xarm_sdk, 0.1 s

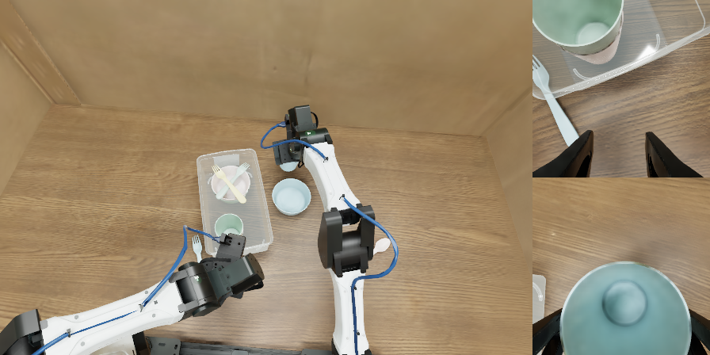R 561 -97 111, 43 13 -89, 27 -96 -1, 77. L 193 42 130, 45 -7 -89, -15 -99 -1, 37. Camera 19 -40 924, 48 1 -88, 7 -100 2
right.set_servo_cartesian([561.1, -96.8, 111.2, -179.2, -27.1, 15.5])
right.set_gripper_position(704)
left.set_servo_cartesian([193.4, 41.7, 129.7, -179.6, -27.3, -9.1])
left.set_gripper_position(337)

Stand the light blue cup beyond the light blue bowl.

right.set_servo_cartesian([561.7, -105.9, 114.7, -180.0, -26.9, 14.4])
right.set_gripper_position(590)
left.set_servo_cartesian([164.2, 113.1, 132.1, -186.3, -32.2, 15.0])
left.set_gripper_position(346)
